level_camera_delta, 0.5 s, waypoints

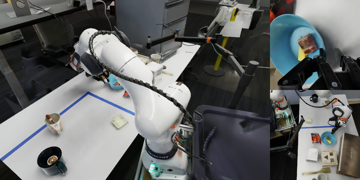R -217 734 1018, 42 91 4, -90 42 -13, 30. Camera 797, 0 63 78, 100 0 0

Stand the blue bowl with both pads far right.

R509506512503498496497
